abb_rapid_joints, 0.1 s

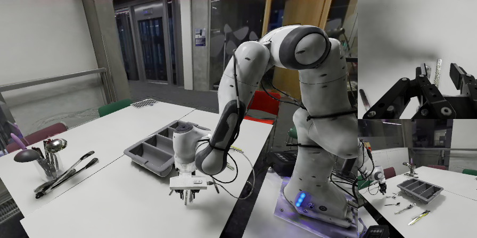R joints 37 19 -2 -139 2 158 89, 401 274 57, -1 0 -100, 82 57 -1, 40. Camera 74 717 689, 56 -71 -42, -80 -60 -6
MoveAbsJ [36.6,18.7,-1.9,-139.2,2.2,158.1,88.7], vmax, fine, tool0;
g_MoveTo 39.6;

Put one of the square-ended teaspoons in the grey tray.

MoveAbsJ [36.4,18.1,-2.4,-139.5,2.6,158.3,89.7], vmax, fine, tool0;
